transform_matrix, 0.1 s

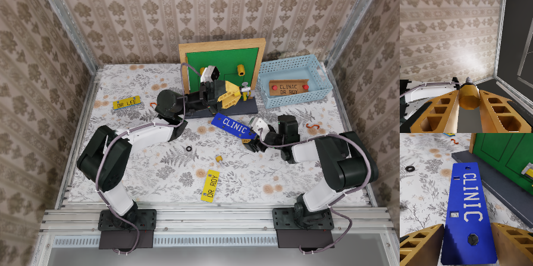R 318 -144 59, 53 69 -50, 83 -53 15, 58. L 269 -60 386, -2 -93 37, -7 37 93, 24. Camera -181 22 950, 49 3 -87, 0 -100 -3
right matrix: 0.160 0.832 0.530 0.318 0.495 -0.533 0.687 -0.144 0.854 0.152 -0.497 0.059; gripper: 0.058
left matrix: 0.998 -0.066 -0.021 0.269 0.005 0.370 -0.929 -0.060 0.069 0.927 0.370 0.386; gripper: 0.024

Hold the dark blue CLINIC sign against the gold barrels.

right matrix: -0.143 0.818 0.558 0.347 0.500 -0.427 0.754 -0.132 0.854 0.386 -0.347 0.107; gripper: 0.017
left matrix: 0.975 0.034 0.222 0.306 0.188 0.414 -0.891 -0.073 -0.122 0.910 0.397 0.368; gripper: 0.000
